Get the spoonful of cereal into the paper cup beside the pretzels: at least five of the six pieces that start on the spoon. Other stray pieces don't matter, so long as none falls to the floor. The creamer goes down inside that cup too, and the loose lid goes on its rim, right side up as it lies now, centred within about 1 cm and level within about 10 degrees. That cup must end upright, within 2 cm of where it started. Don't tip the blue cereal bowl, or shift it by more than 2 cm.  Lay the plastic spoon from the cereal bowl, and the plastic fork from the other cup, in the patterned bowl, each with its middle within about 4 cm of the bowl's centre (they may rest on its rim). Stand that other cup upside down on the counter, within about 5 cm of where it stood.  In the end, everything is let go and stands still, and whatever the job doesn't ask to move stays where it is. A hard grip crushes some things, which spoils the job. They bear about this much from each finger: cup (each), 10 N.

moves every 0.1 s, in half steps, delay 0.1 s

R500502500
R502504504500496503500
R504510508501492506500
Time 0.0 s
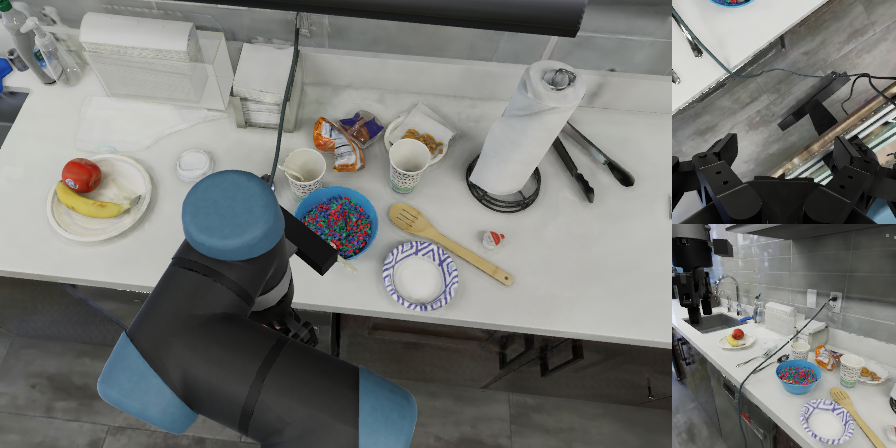C562 R483659294499600499575500434085

R504518514501488508500
R506528521501482511500
R508538525501478514500
R511546530503472518500
R515552536505466519500
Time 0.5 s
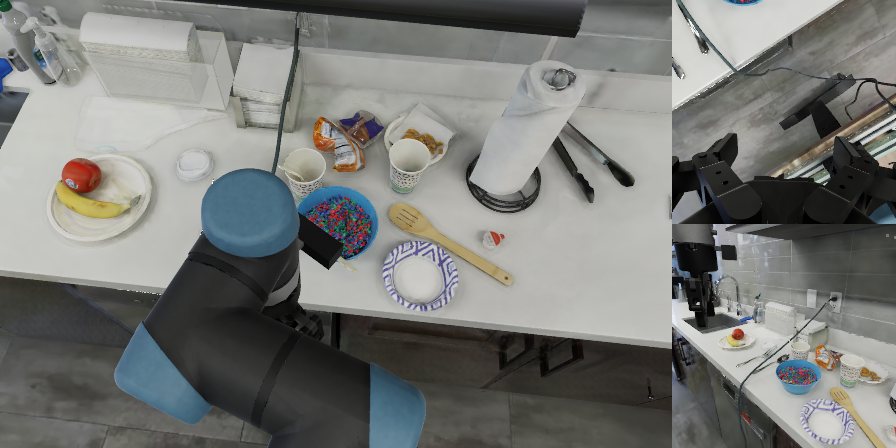C562 R484661297495600500580504440085

R516558540508462522500
R520564542511458525500
R523568545514456527500
R526572547515452528500
R530574548520450529500
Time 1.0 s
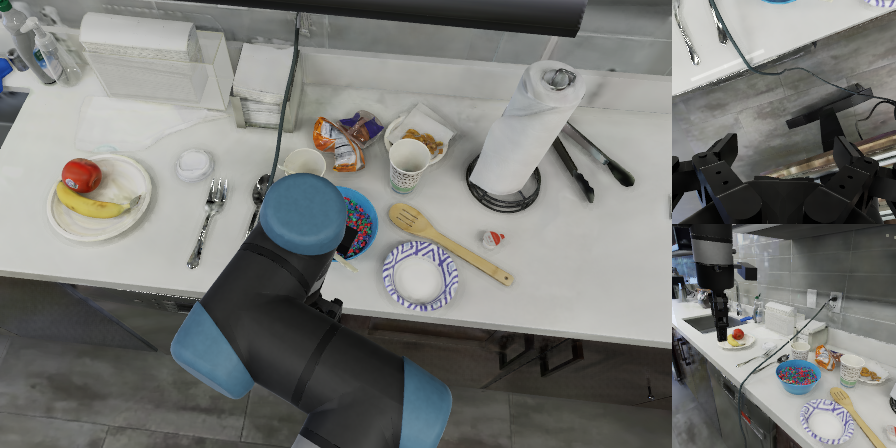C562 R486669303483599502589516457085

R533576551525450529500
R536576551531448528500
R542576550535448527500
R543576549541448526500
R547576547545448524500
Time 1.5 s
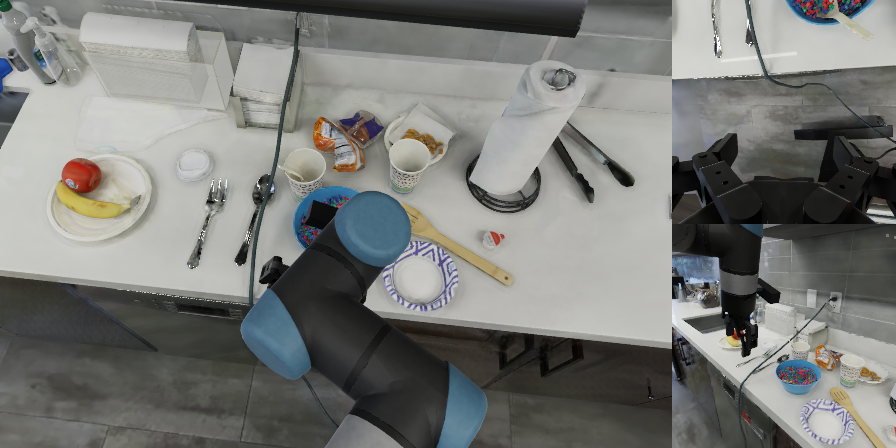C562 R492680311468594509593533485085

R548574545549450522500
R552572543552452519500
R555568540554454516500
R557566537557458513500
R557562534559460510500
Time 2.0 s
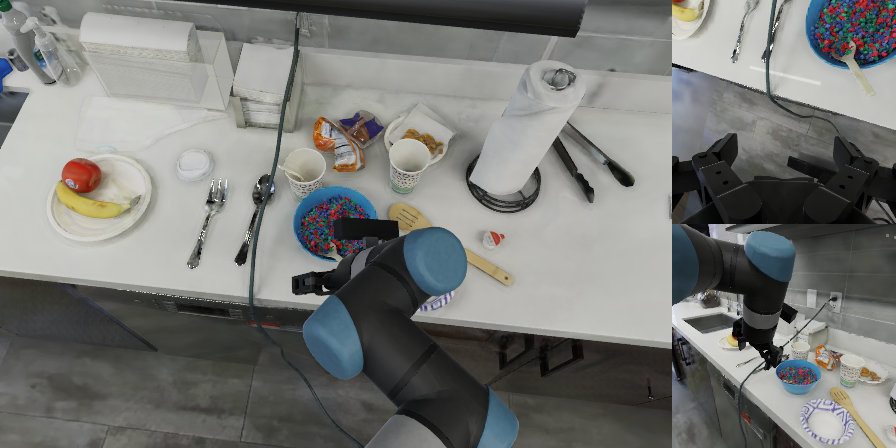C562 R499690318454586522589542519085

R558558530560464506500
R558554527560466503500
R558550524560470500500
R556546520559472497500
R556542518556476495500
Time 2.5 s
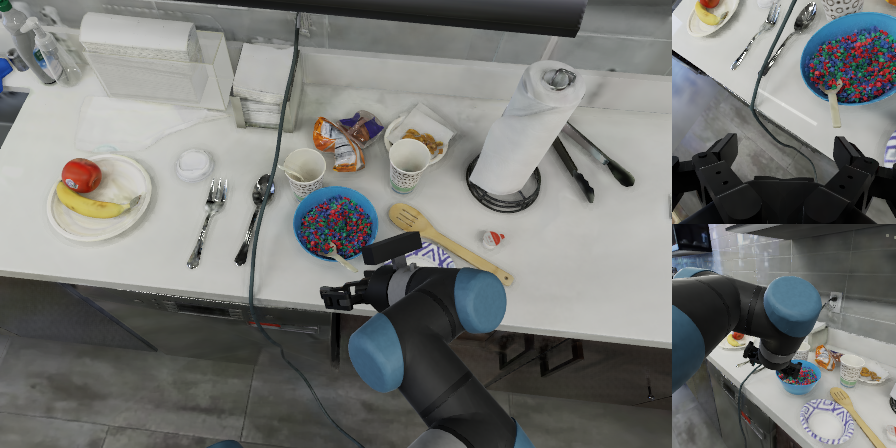C562 R508698323446576537581534548085

R553538515553480492500
R551534511550482492500
R545530509546486491500
R542528506542488490500
R536524504536490491500
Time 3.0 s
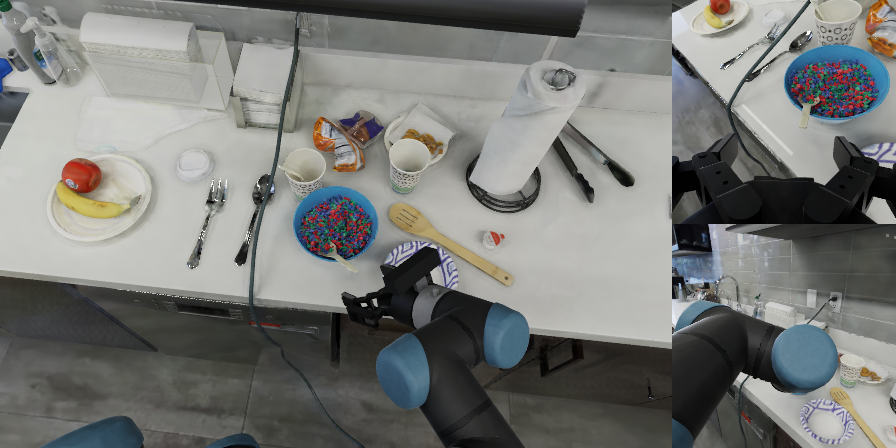C562 R516703325444566551576515563085

R530520501530492491500
R523516501524494494500
R516512500517496496500
R508510499510498498500
R504508498506500499500
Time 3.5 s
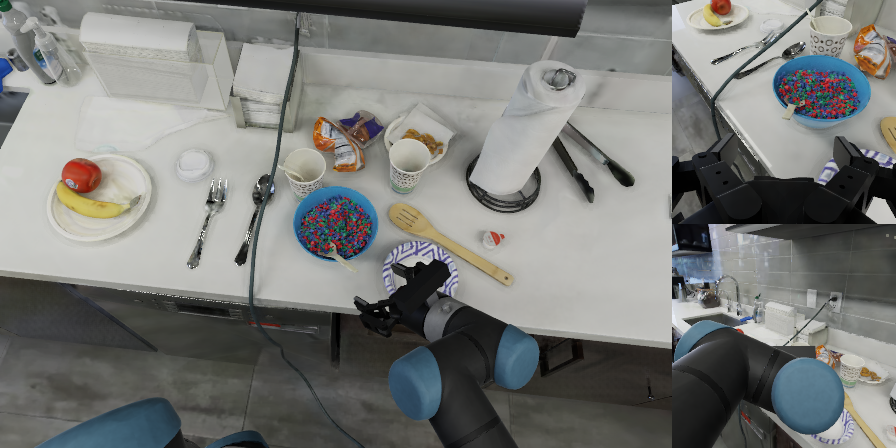C562 R521705326445560558573502568085

R500506497
R498506499
R497504497
R497504497
hold
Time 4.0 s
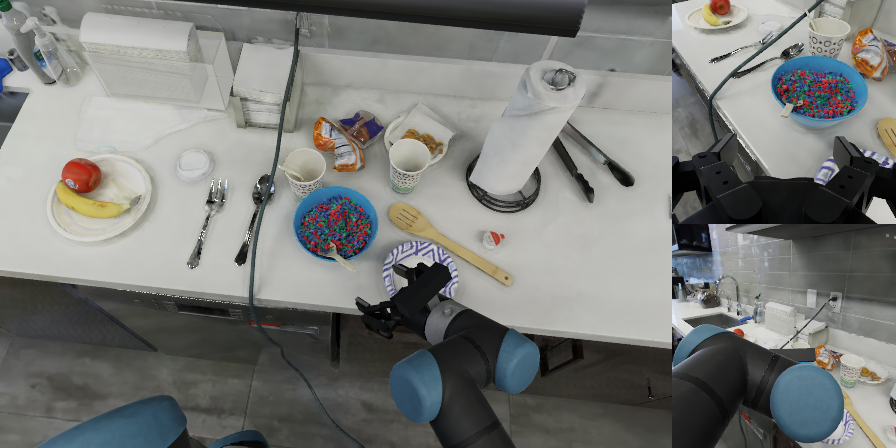C562 R521705326445559559573500568085

hold
hold
hold
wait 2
R492502509497504497460
R483506517494508495460
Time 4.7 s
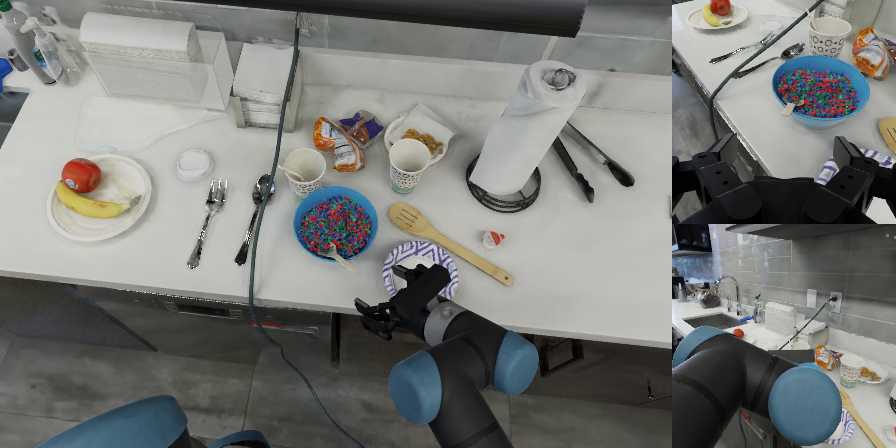C562 R521706325445559559574500568085

R477510525491512492460
R473512527489514491490
R469512528491514490460
R467514530491514490462
R466516532491514490476
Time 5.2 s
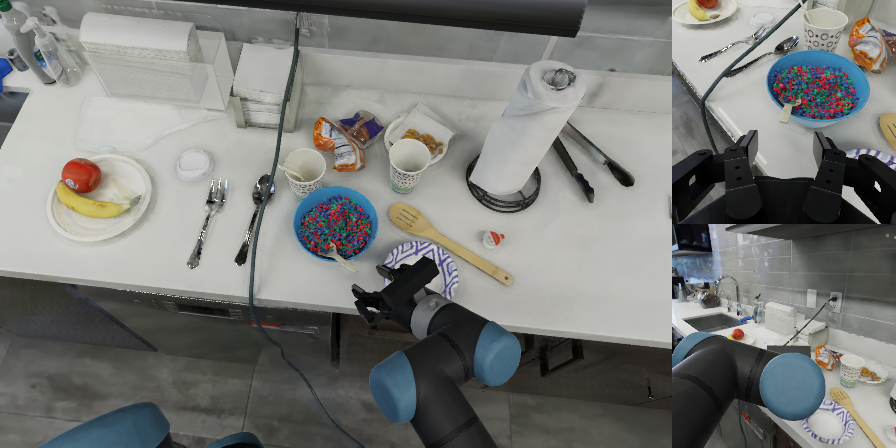C562 R518708329450563560577501563047

R467516530489514491481
R470520530492510494484
R473524530494508495493
R474528531495506496500
R476528529
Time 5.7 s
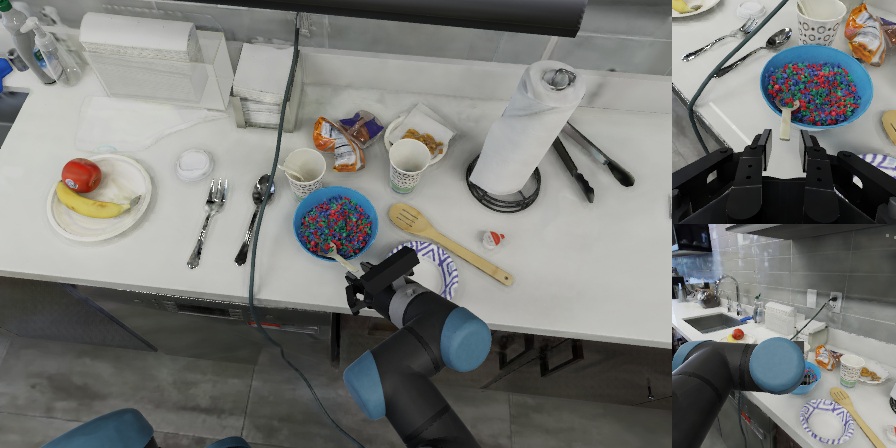C562 R514710333457568560581500558026

R482522522
R486514514
R491508508500500500487
R495504503500500500487
R496504502500500500487
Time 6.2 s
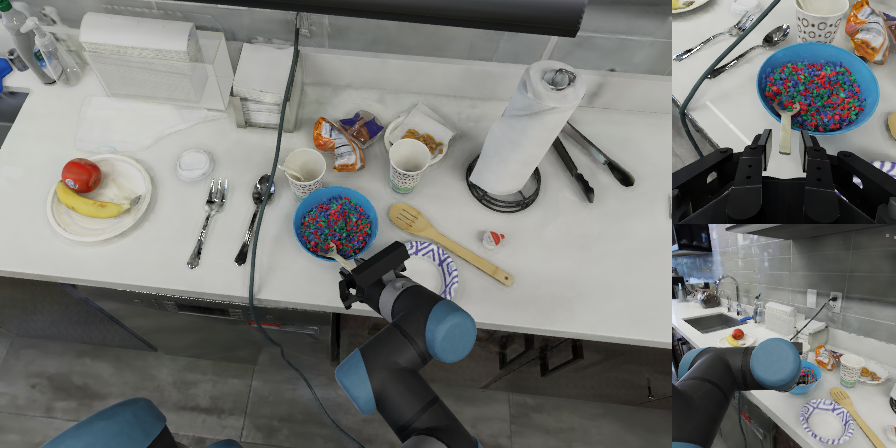C562 R512713336458568560582500557026

hold
R497502500500500500492
hold
hold
hold
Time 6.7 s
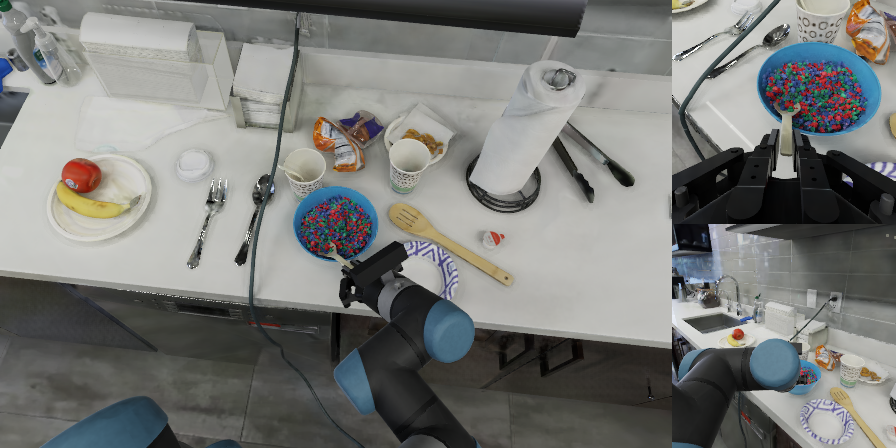C562 R511714336458568560582500557013

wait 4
R502498501500500500487
R502498501500500500487
R502498501500500500487
hold
R502498501500500500491
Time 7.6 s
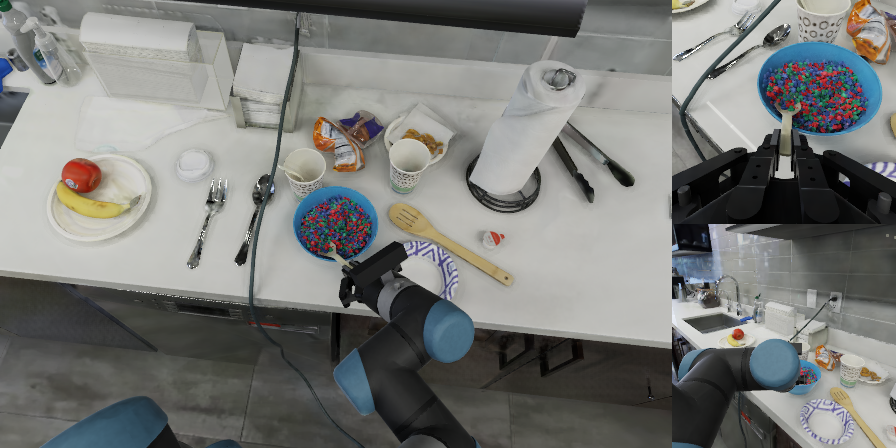C562 R511714336458568560582500557009

R502498501500500500491
R502498501500500500491
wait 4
R503488497514500509491
R504476493527500517491
R504476493527500517491
R502468494524500515491
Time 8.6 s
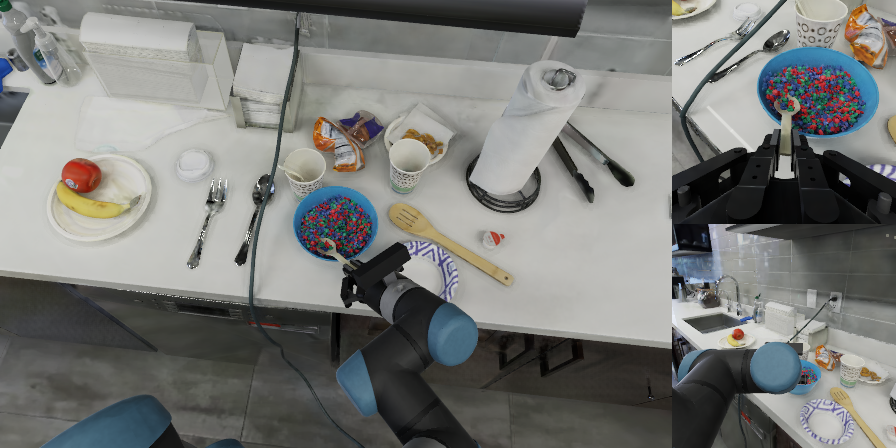C562 R511712336456565562582500557009

R504464495518502513491
R503458497515502510491
R503456497512502510491
R506458505509510508491
R510460513508516506491
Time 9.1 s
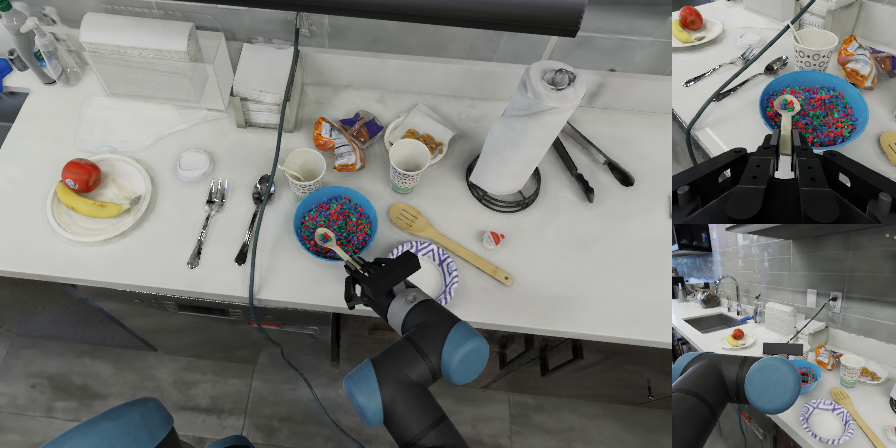C562 R512707336453555569582500557009

R515462523507522504491
R516464524506524502491
R518468528503528503491
R519472531502530501491
R519474534502532501491
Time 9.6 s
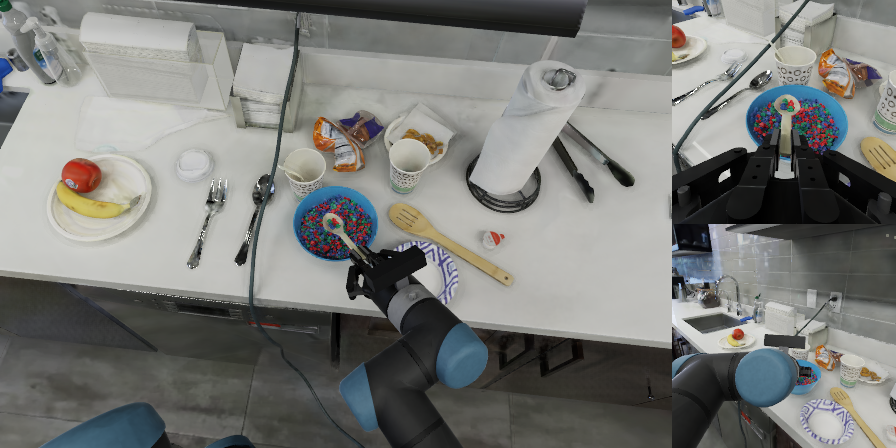C562 R515701339459552575588500548009

R516478534500532500491
R517478535500534500491
R517480535499534502491
R519480537500534503491
R519480534500534503491
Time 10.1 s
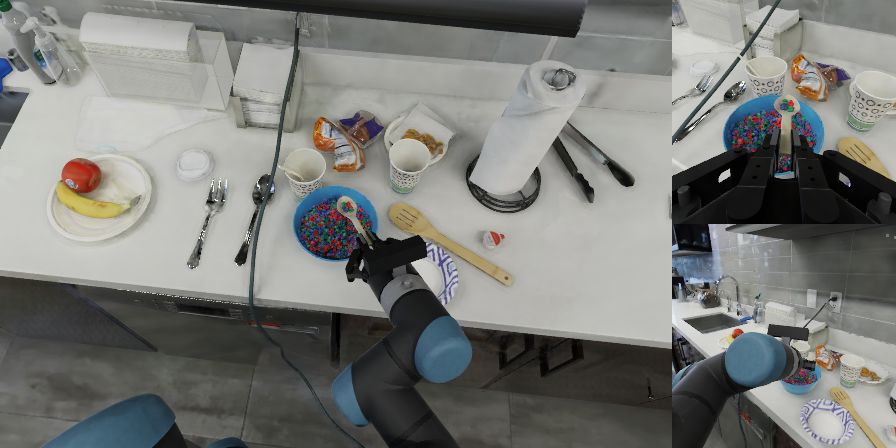C562 R518697344473552581595499532009

R519482537502534501491
R521482538500534500491
R521482541500534500491
R521484541500534500491
R522486542500534500491
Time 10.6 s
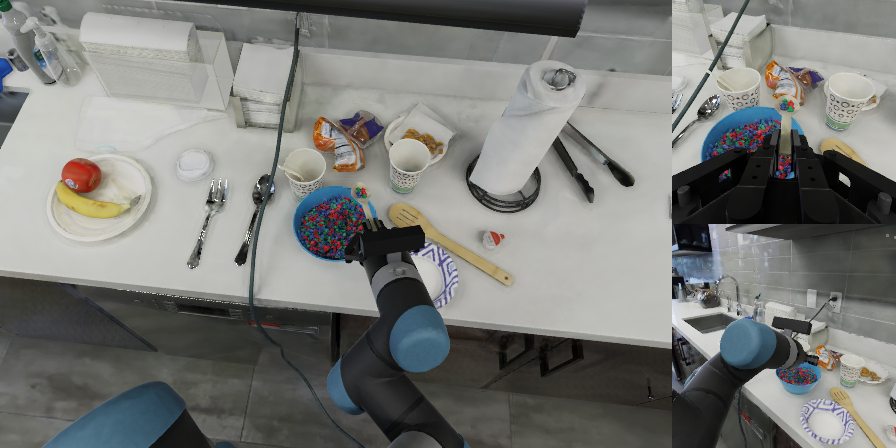C562 R521694350487552585599500515009

R521490543502532501491
R521492543502532501491
R520492545502532501491
R520494545500532500491
R520496545500532500491
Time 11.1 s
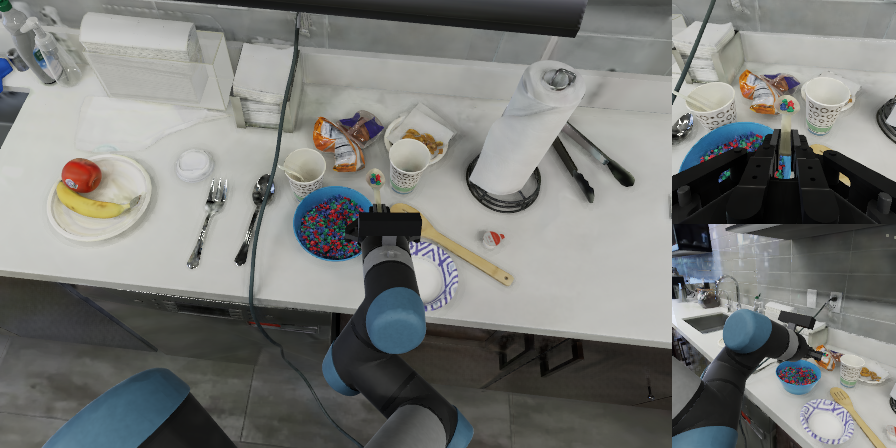C562 R524692356502552586600500498009

R519498547500532500491
R518500544500530500491
R513500534500522500491
R513500531500520500491
R511500530500520500491
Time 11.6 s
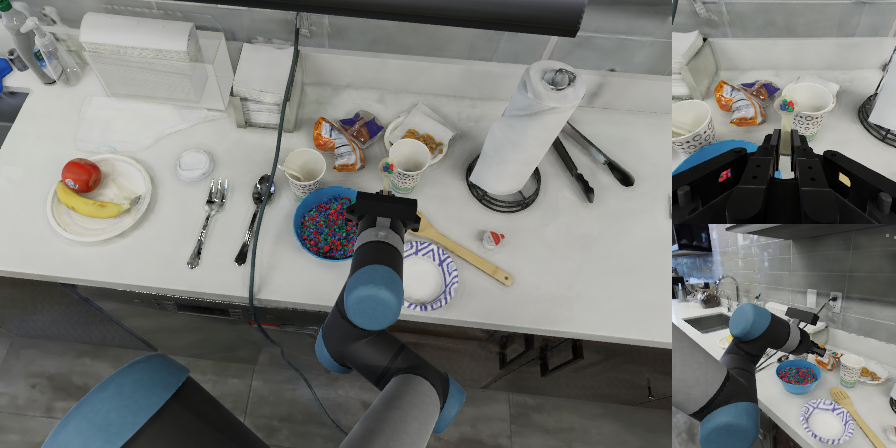C562 R527691363515552584598500483009

R511502530500520500491
R511502530500520500491
R511502527500518500491
R510502526500518500491
R509502520500514500491
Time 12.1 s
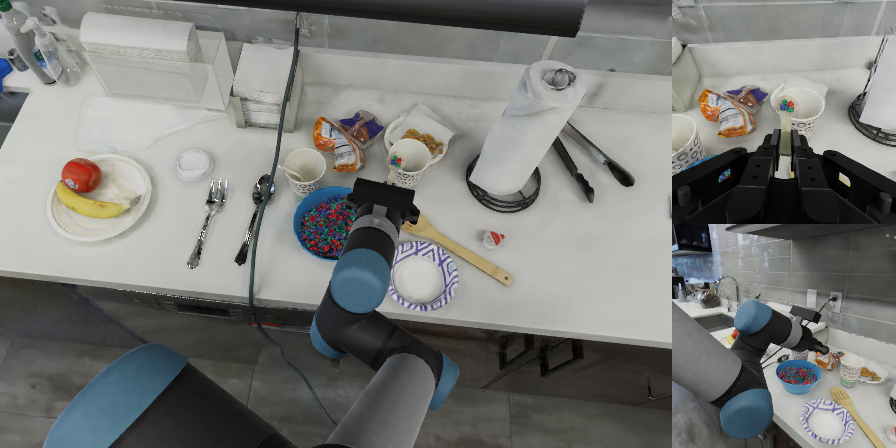C562 R529691367523552582596500473009

R507502519500514500491
R507502519500512500491
R507502516500512500491
R507502516500510500491
R506502515500510500491
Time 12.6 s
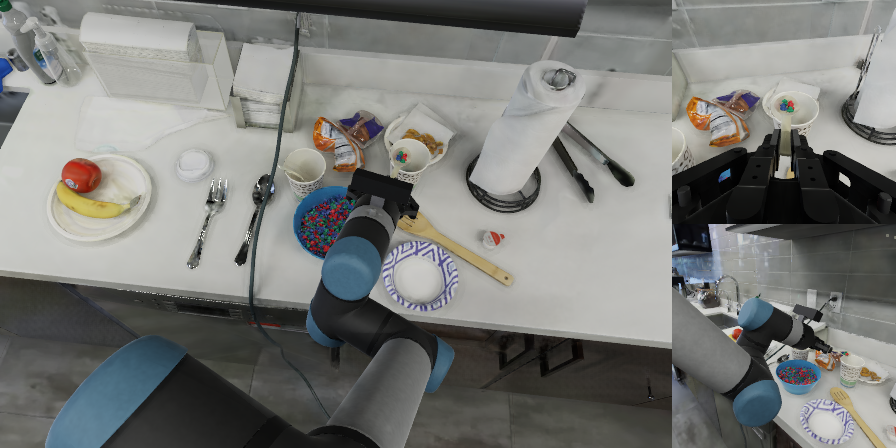C562 R530691370529552580594500466009

R504502514500508500491
R504502511500508500491
R504502511500508500491
R502502510500506500491
R504504508500506500491
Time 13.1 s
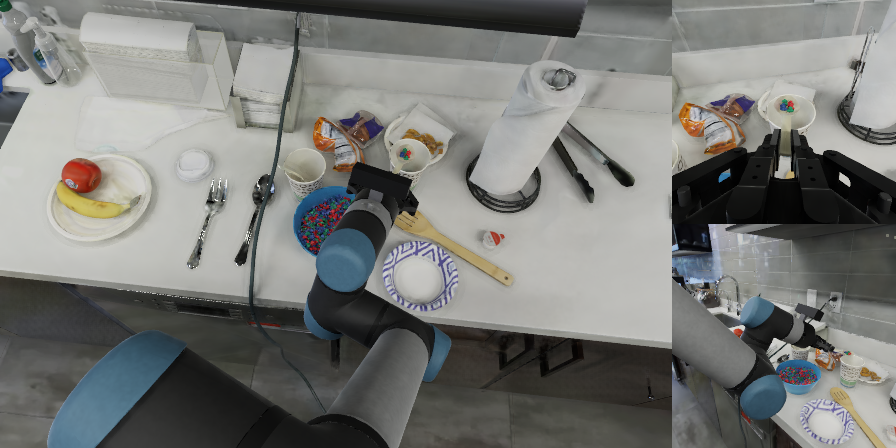C562 R531691372533552579593500462009

R504504508
R504504508500506500491
R504504508
R502504507500506500491
R502502507
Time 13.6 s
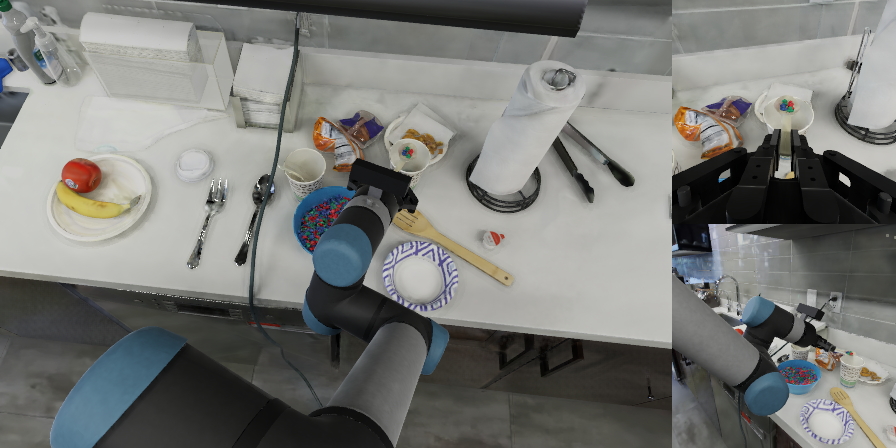C562 R531691373535552578591500460009

R502502507500506500491
R504502508
R504504508500506500491
R502504507
R501504506
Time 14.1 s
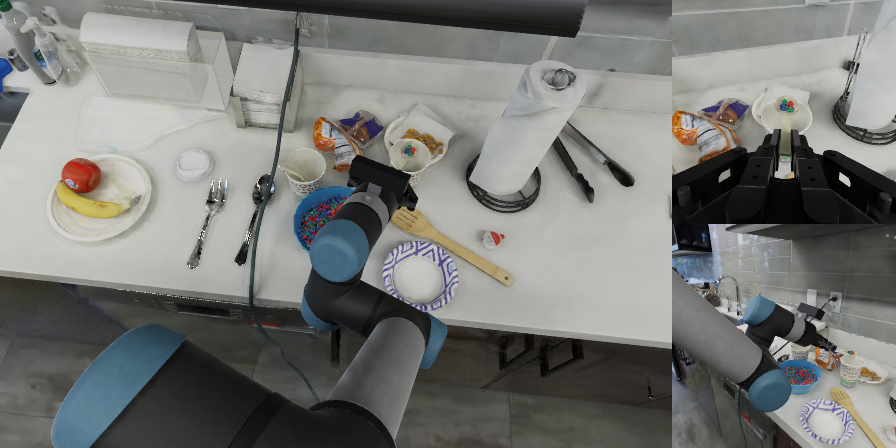C562 R532691374537551577590500457009

R500504503
R499504502
R500504500
R500504500
hold
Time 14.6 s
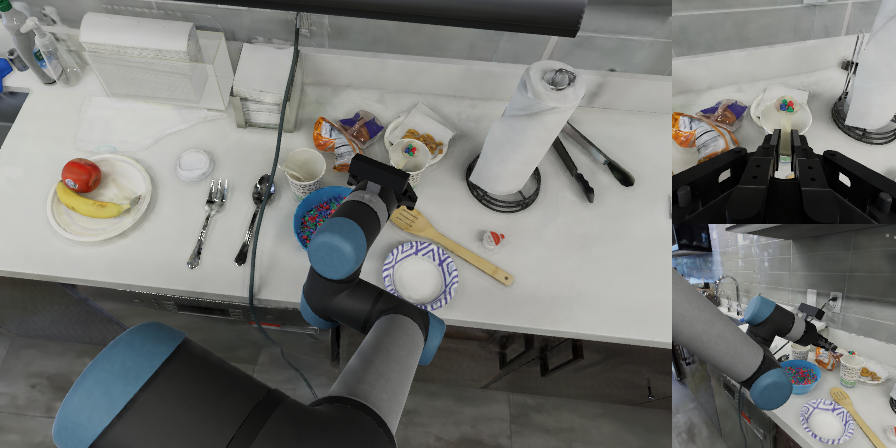C562 R532691375538551577590500456009

hold
hold
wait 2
R504506508491500505491
R509512518481500510491
R509516520477500512491
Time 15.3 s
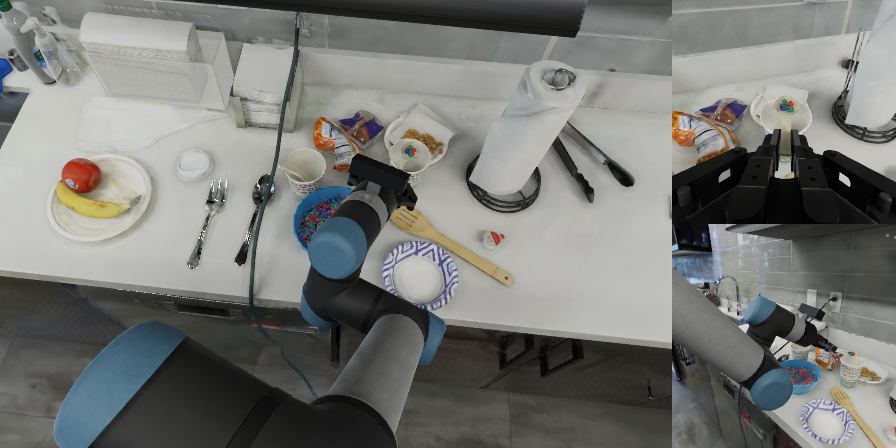C562 R532692375538553576590500456009

R511516527473500514491
R514518530469500516491
R513514529473500514491
R514516530470500514491
R514516530469500516491
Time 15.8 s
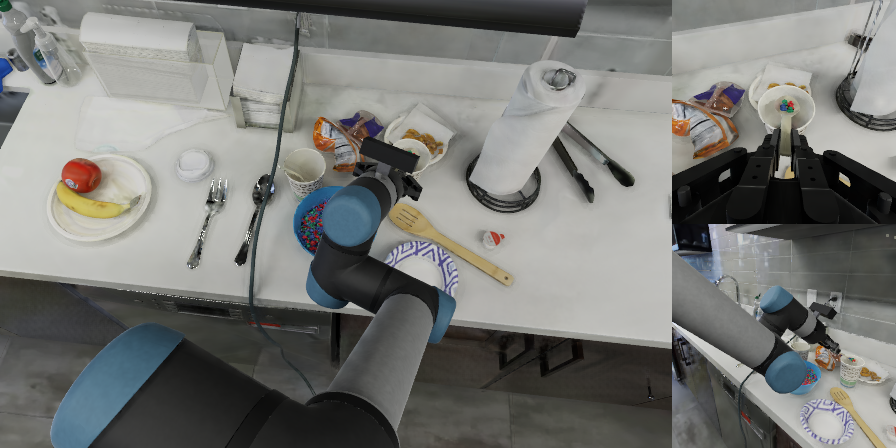C562 R534695379533565568590500456009

R513516529470500514491
R509512520478500511491
R505508512484500507491
R502504507504534529491
R500502503522568555491
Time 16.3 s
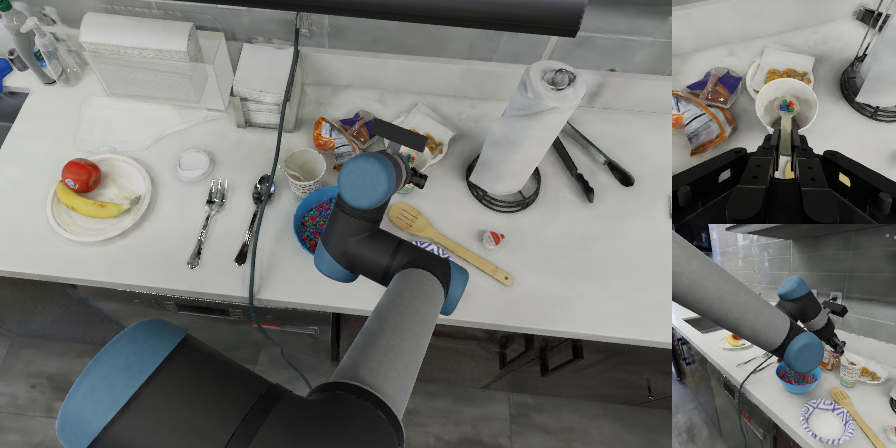C562 R536697383529576559590501455009

R502502501537600578491
R500502500544622594491
R500500500549634601491
R500500500551640605491
R500500500553644609491
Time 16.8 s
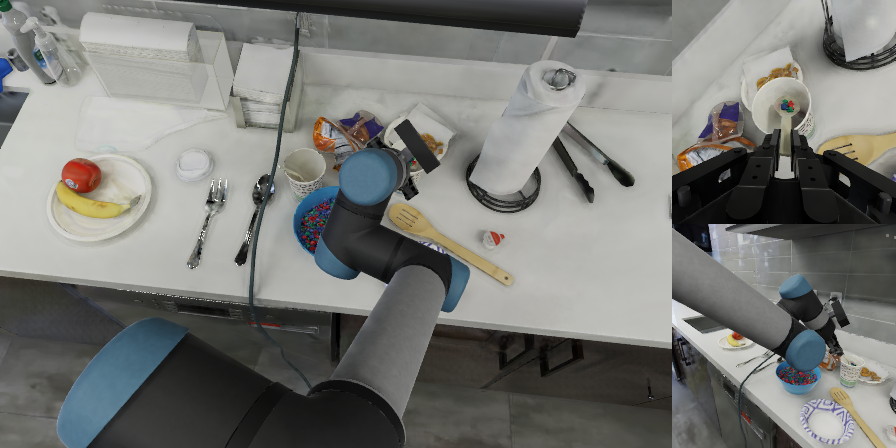C562 R536698383528577558551539423009

R500500500554646610491
R500500500556650614491
R500500500556654617491
R500500500558656618491
R500500500560660622491
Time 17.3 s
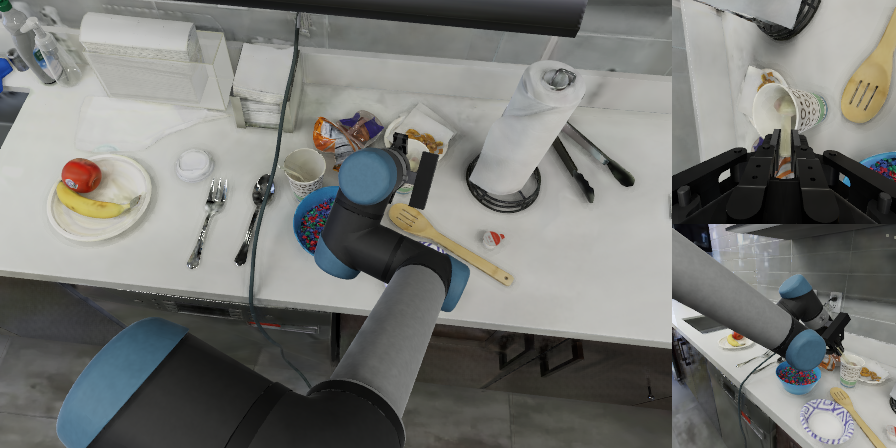C562 R536698383528577558470564430009

R500500500549630598491
R502500501537598575491
R502500501512532526491
R500500500488470477491
R501500498469418438491
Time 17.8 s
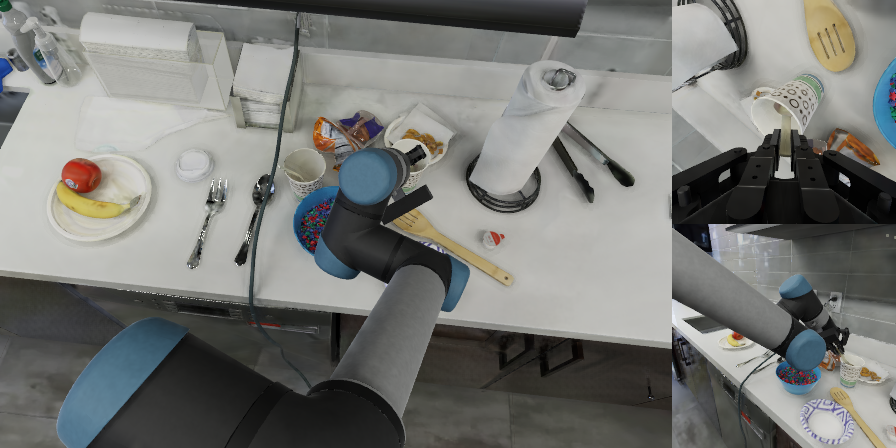C562 R536698383528577558418551473009

R501500498458386413491
R501500498451370402491
R501500498449362395491
R500500500446358393491
R500500500446354390491
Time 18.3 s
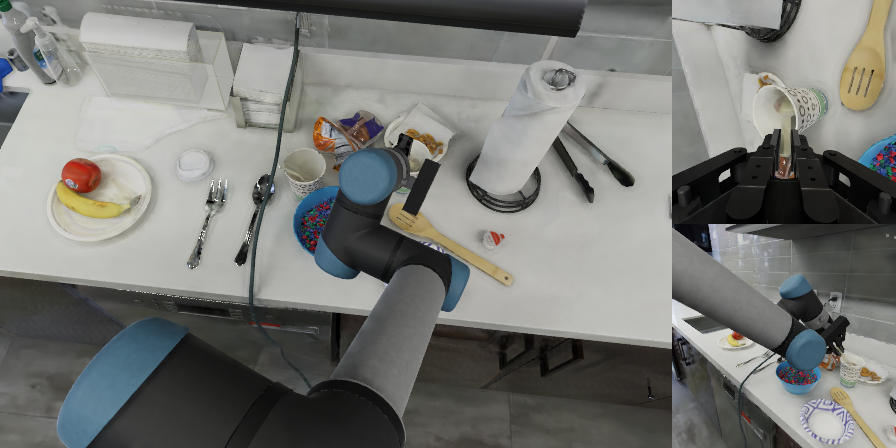C562 R536698383528577558470564429009

R501500498445350387491
R500500500442346385491
R500500500442344382491
R500500500441340381491
R499490494451370402491
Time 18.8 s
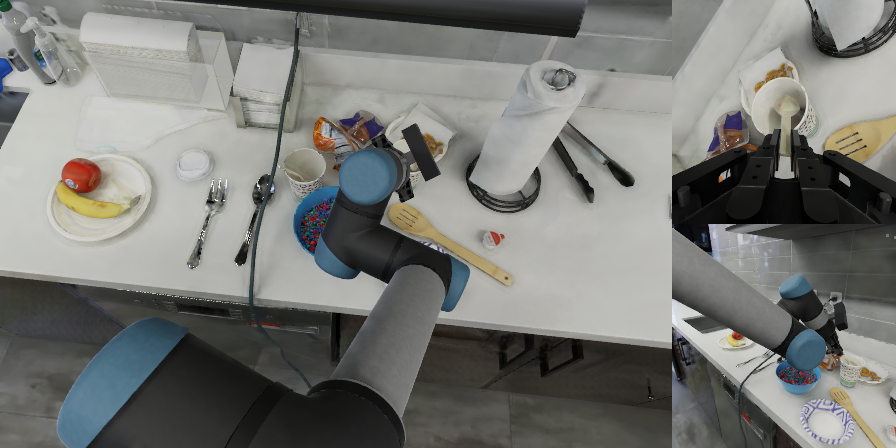C562 R536698383528577558551539423009

R496478489463402425491
R494468485475432448491
R493464484486462470491
R491460480493480486491
R491460477497490495491
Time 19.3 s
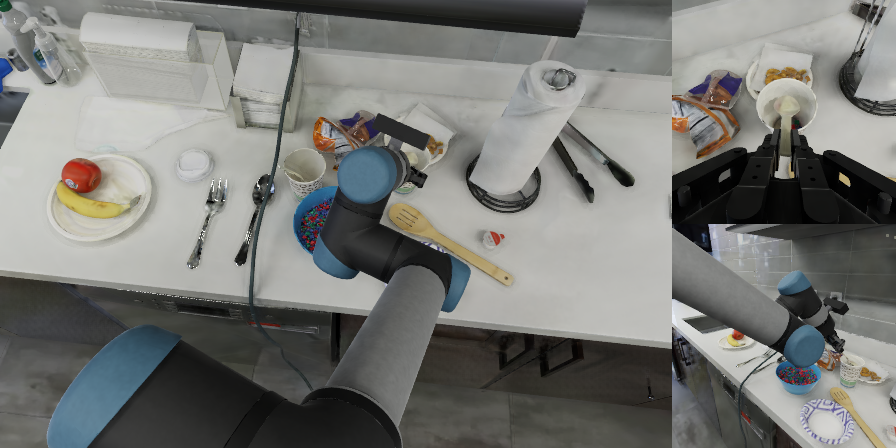C562 R535695382528577558588502453009

R489458475
R491460477
R492460478501502498491
R494458476
R494456476503504497491
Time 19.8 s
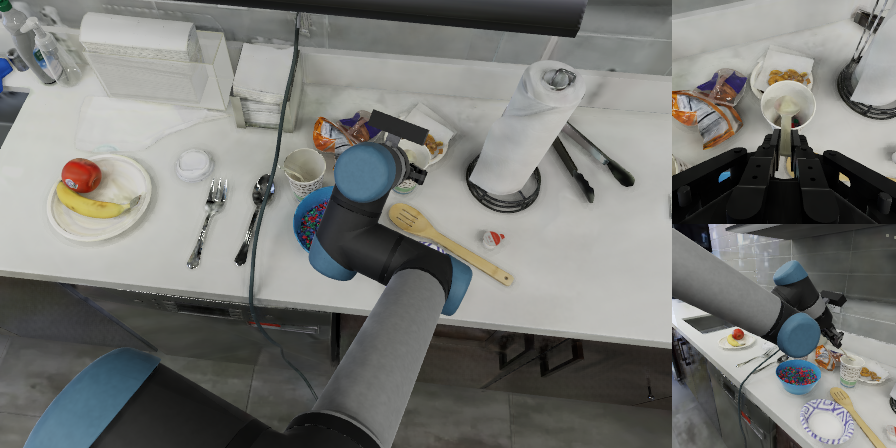C562 R534689379528577558590500456009

R494460476503504497491
R494460476504506495491
R495460475505508494491
R493458474506510492491
R495460475506510492491
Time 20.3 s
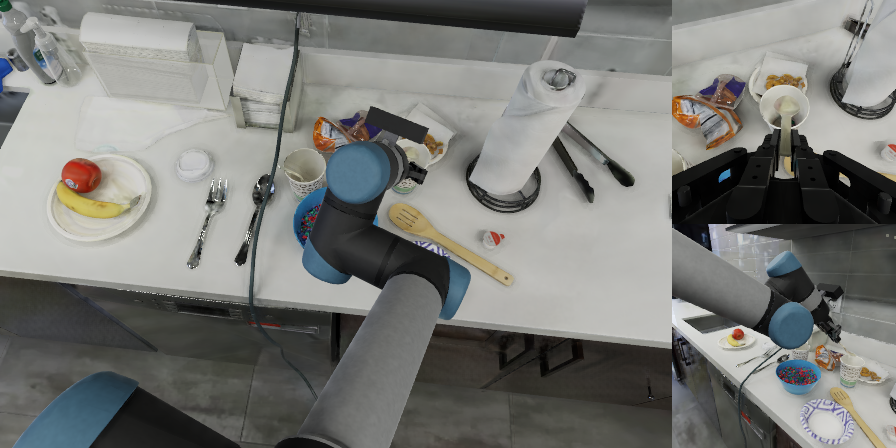C562 R533683376531575558589499454009

R495458475508512491491
R498458475508514491491
R498456475509516489491
R499458476509516489491
R498468480506512492491
